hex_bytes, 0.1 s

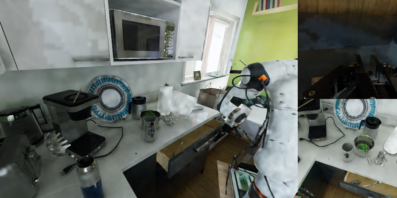R 550 654 786, -41 91 8, -71 -26 -66, 20. Camera 565, 0 36 93, 100 -1 0

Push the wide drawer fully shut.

7557F283D800800800C43
